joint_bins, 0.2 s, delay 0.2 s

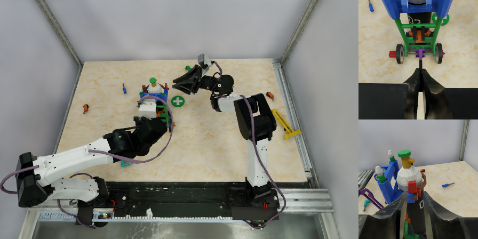R joints 20 121 71 83 -63 37, 414 -1 241, 8 96 26, 99 -5 -13, 24. L joints -63 69 55 -31 -51 -36, 247 93 205, 89 -4 -45, -6 -100 -3, 5. Camera -158 -46 946, 49 4 -87, 1 -100 -4

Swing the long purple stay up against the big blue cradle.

128 128 128 128 128 128 64 128 129 128 127 128 128 1
